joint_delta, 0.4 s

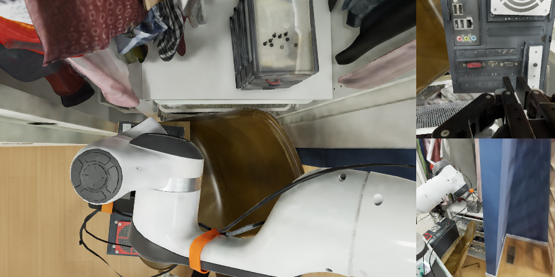R joints -16 62 64 -126 -87 125 90, 327 404 -7, 9 0 -100, -26 97 -2, 13. Camera 372 317 731, 5 -7 -100, 37 -93 8

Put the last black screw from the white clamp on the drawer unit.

R593566460588471503513499
